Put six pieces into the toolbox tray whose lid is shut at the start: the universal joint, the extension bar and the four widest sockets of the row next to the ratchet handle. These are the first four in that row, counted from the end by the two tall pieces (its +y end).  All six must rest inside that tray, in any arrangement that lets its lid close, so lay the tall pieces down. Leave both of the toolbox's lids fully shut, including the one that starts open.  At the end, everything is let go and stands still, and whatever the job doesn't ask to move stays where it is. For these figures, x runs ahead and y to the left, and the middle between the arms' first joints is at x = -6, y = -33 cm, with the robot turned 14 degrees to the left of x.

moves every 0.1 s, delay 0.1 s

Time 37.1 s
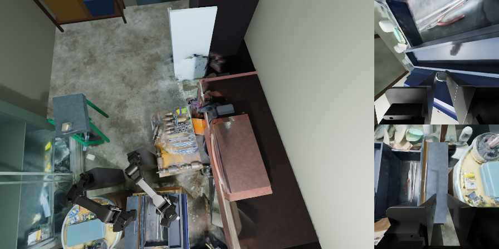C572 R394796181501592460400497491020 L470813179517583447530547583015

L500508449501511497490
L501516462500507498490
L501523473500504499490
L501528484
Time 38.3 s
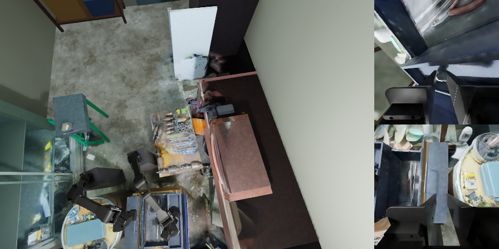C572 R394796181501592460400497491020 L470831161513583446542545579015

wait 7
L500501499500500500514
L501501500500500500512
L500500500500500500511
hold
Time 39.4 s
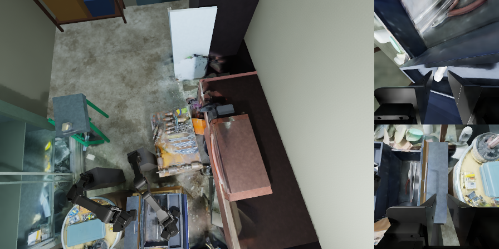C572 R394796181501592460400497491020 L470832161512583446541545579027

hold
hold
hold
L501495500
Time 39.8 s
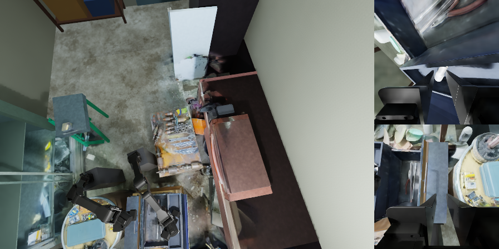C572 R394796181501592460400497491020 L470832161512583446541545579024

L500489500
L500478503
L499469507
L499465521500497500500
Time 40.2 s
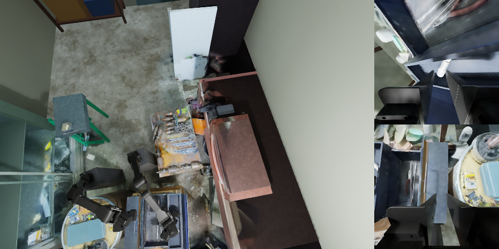C572 R394796181501592460400497491020 L470824162513583446541545579024

L500465533500495501500
L500476549499491502500
L500483559499487502500
L500490566499485503500
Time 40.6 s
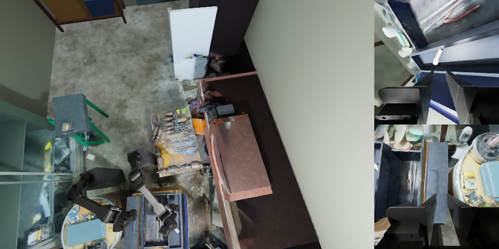C572 R394796181501592460400497491020 L470813179517583447531547583024

L500491568499484503500
L501493569498482503500
L501493569498481503500
L502495569497478504500
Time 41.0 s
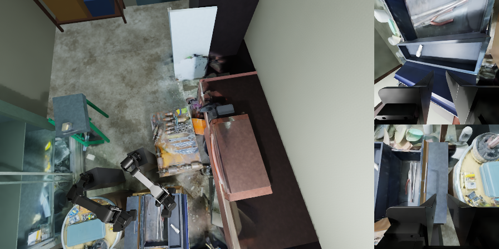C572 R394796181501592460400497491020 L470809207527583451508549587024

L502497569496475505500
L505504570494467507500
L507508571492462509500
L509511571489458509500
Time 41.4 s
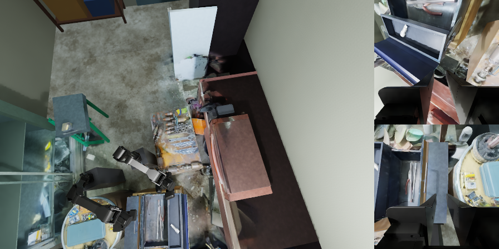C572 R394796181501592460400497491020 L472809235540582459466554577024

L509512570488456508500
L509513570487455507500
L509512571486454506500
L509513572486454505500
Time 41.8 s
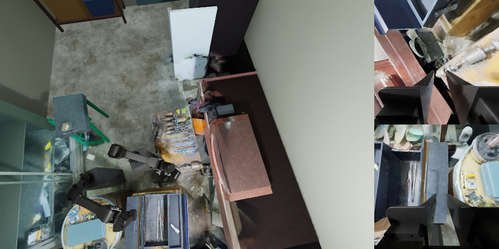C572 R394796181501592460400497491020 L475813262553581475425559531024

L509512571485454504500
L508512571485454502500
L508513571484454501500
L508514571484455500500
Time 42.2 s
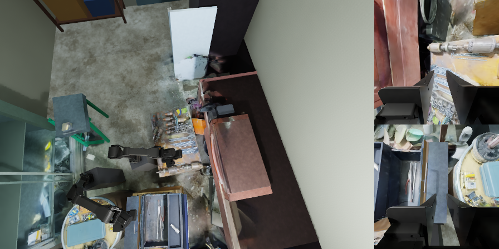C572 R394796181501592460400497491020 L479818291560580496424556467024

L509513571484456498500
L509513571485458497500
L508513571485459496500
L508512571485460494500
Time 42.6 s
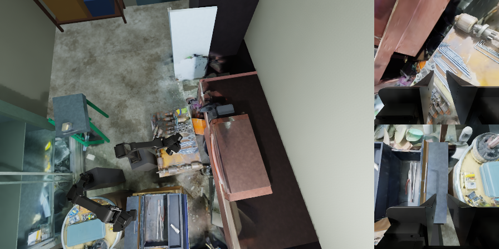C572 R394796181501592460400497491020 L483823319559579517461546420024

L509512570485461493500
L509513570486462492500
L508513570486463491500
L508513570487465490500
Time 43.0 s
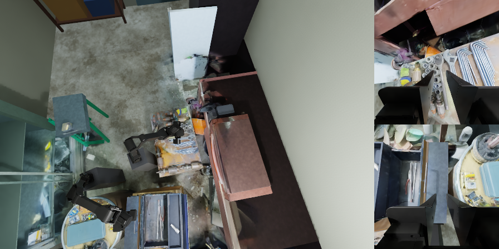C572 R394796181501592460400497491020 L486829348554578533515530406024

L508513571487466490500
L508514568488468489500
L508515563489471489500
L506517552492477492500
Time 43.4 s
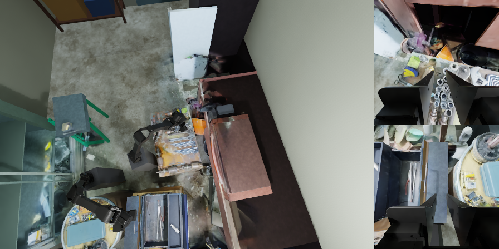C572 R394796181501592460400497491020 L489835376547577543558510419024

L505519544494482493500
L503516529496489496500
L502512518497493497500
L501504508499497499500
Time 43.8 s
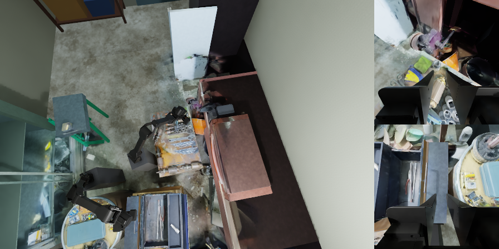C572 R394796181501592460400497491020 L490841389543577547573501431024

L501502501
hold
hold
hold
L501504502500500500518
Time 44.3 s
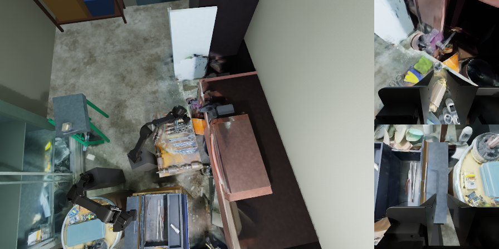C572 R394796181501592460400497491020 L490841389543577547573501432024

L503507505500500500518
L506515509500500500507
L509520511
L509521510
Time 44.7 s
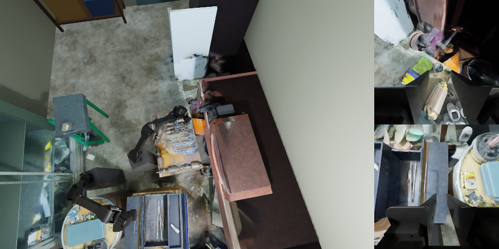C572 R394796181501592460400497491020 L492847392543577548573501432043

L508518510
L507516509
L507515508
L505510506
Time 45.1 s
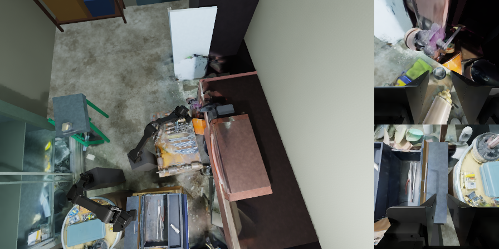C572 R394796181501592460400497491020 L495854395543577548573501432043

L503508504
L501504502
hold
hold
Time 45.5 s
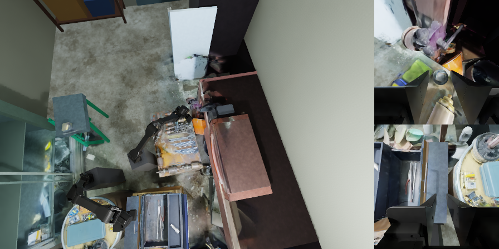C572 R394796181501592460400497491020 L496856396543577548573501432043

hold
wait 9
L500500500500500500460
L500500499500500500460
L501499500500500500473
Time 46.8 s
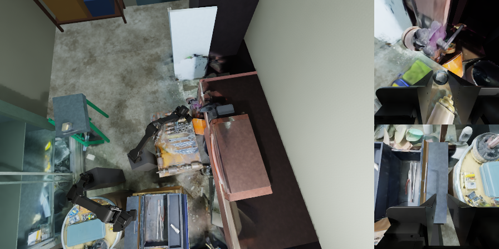C572 R394796181501592460400497491020 L496856396543577548573501432024

L500500500500500500477
L500501500500500500477
L499500500500500500477
hold
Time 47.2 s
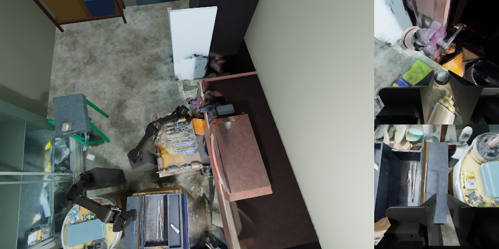C572 R394796181501592460400497491020 L496856396543577548573501432024

hold
L501494500
L500489500
L500475499500501500490
L500464498501502500490
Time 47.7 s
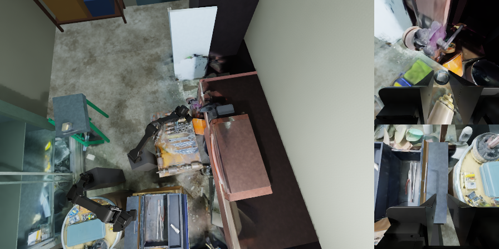C572 R394796181501592460400497491020 L496852396543577547573501432024

L498464481503508503490
L495469465505514506490
L493478444508524510490
L491482433511530511490
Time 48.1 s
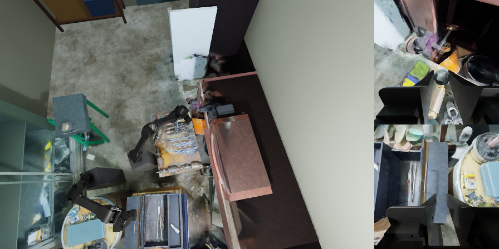C572 R394796181501592460400497491020 L494839383545578543559510420024

L489484428512533511490
L489485427512533511490
L490484427513534510490
L490484427513535509490
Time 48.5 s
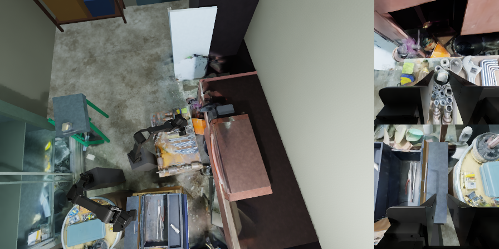C572 R394796181501592460400497491020 L490833353552579532513530405024

L490484426513537508490
L489485426513538507490
L489485426514539506490
L489485427515540505490
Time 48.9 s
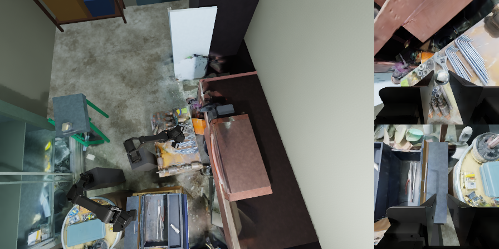C572 R394796181501592460400497491020 L486826323557580516461544419024

L489484427515542504490
L489484426514544503490
L489484426514545501490
L488485426514545500490
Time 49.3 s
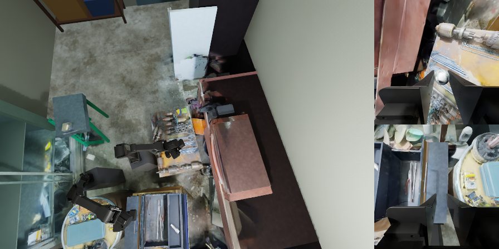C572 R394796181501592460400497491020 L481820294557582496422553467024

L488485427514546498490
L488485426514547497490
L489484426513548495490
L489484426513547495490
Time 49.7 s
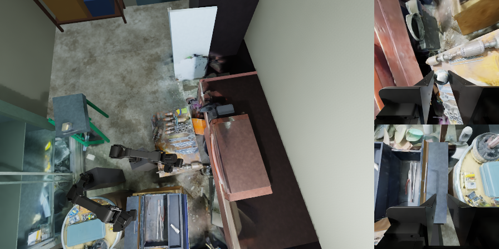C572 R394796181501592460400497491020 L476815264550583475423556531024

L488484426512547493490
L488484426511547492490
L489486428509544492490
L490488428508542492490
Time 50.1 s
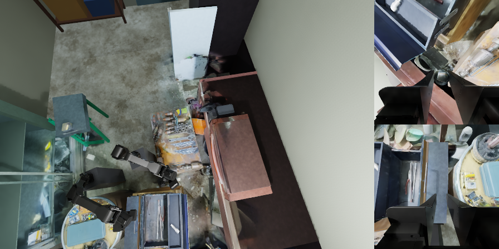C572 R394796181501592460400497491020 L472809235535584459466553578024

L493494432506534493490
L496499435504528494490
L498504438502522496490
L500506440502519497490
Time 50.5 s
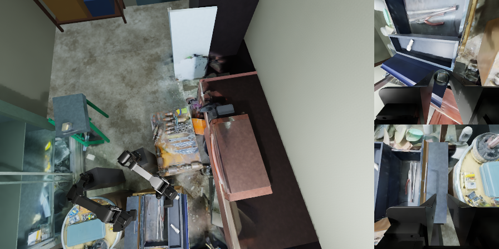C572 R394796181501592460400497491020 L470809209522585452505548587024

L500506440501518497490
L500506440501517497490
L501508444501515497490
L500510447501513497490
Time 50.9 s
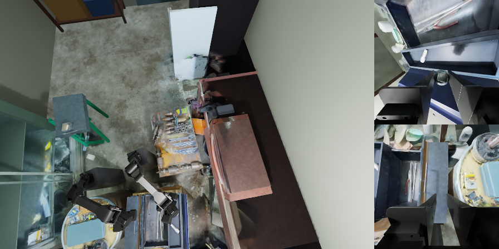C572 R394796181501592460400497491020 L470813186513585449526546585024

L500518461500509498490
L501524473500505498490
L501529484
L501528489
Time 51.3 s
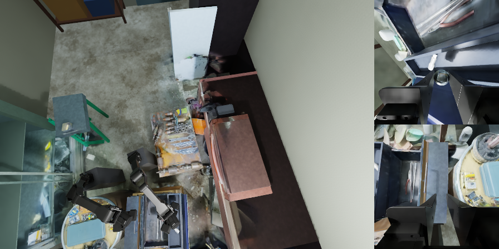C572 R394796181501592460400497491020 L470823174511585449535545582024

L501524494
L501520497
L501512499
L500507500
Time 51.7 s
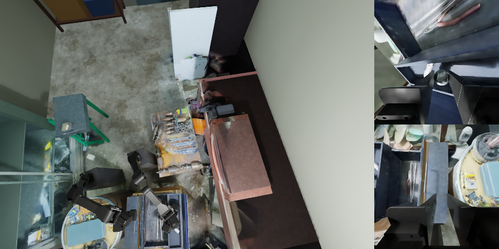C572 R394796181501592460400497491020 L470831172510585449535545582024

L501502499
L501500499
hold
hold
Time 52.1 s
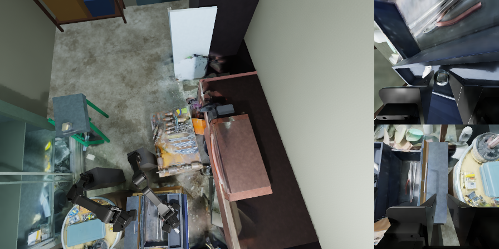C572 R394796181501592460400497491020 L470832172511585449535545582024

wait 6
L500499500500500500514
L500499500500500500513
L500500500500500500513
hold
hold
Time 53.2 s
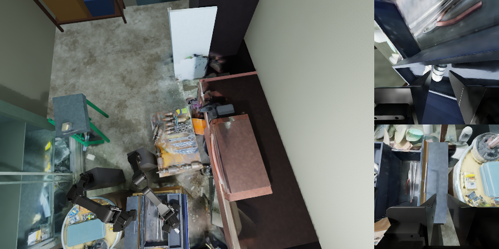C572 R394796181501592460400497491020 L470832172511585449535545582035

hold
hold
L500495500
L499490500
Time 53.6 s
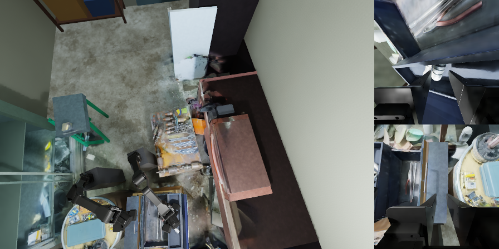C572 R394796181501592460400497491020 L470832172511585449535545582035

L500476504
L500466508500499500500
L499463522500496501500
L499464535499494501500
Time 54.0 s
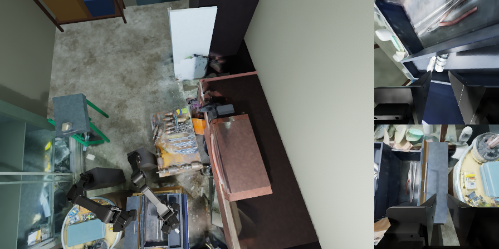C572 R394796181501592460400497491020 L470822175511585449534545583035

L499474552500490502500
L500481562500486503500
L500488570500483504500
L500490572500481504500
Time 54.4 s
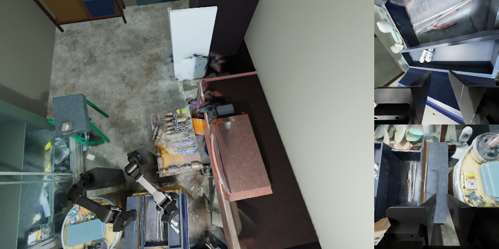C572 R394796181501592460400497491020 L470810199518585451516547587035

L502494573500478505500
L504497572499475507500
L510506572498468510500
L513512571497463511500
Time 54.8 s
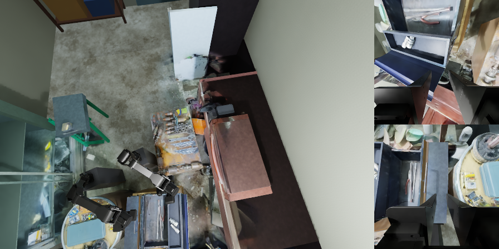C572 R394796181501592460400497491020 L471809228526587458480547586035

L515517571496460512500
L517517572495459512500
L517518572494457512500
L516518571494457512500
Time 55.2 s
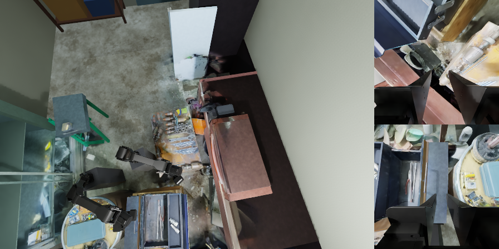C572 R394796181501592460400497491020 L478815257533590470429544555035

L516519571494457511500
L517518572493457510500
L517519572492457510500
L517519572492458509500
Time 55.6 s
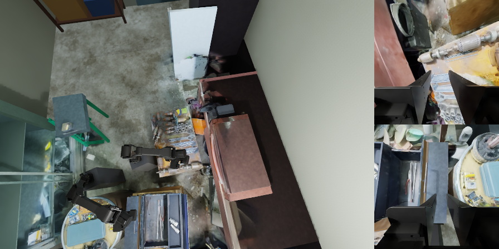C572 R394796181501592460400497491020 L485822285534592483406534499035

L517518571492459508500
L517518571492460508500
L517519571492461507500
L516519572492462507500
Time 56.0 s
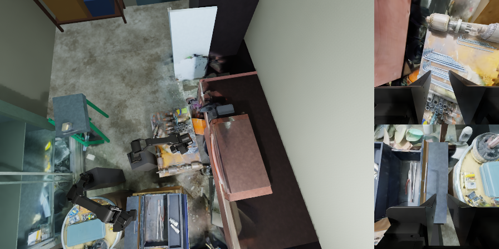C572 R394796181501592460400497491020 L492830314531595491419521445035

L516519571492464507500
L516519571492465507500
L516519567492467506500
L515520564493470505500
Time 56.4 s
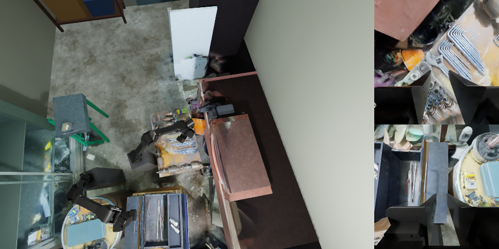C572 R394796181501592460400497491020 L498837339525597495450509414035

L512521554495477504500
L510521545496482503500
L507516529497489502500
L505511518498493501500
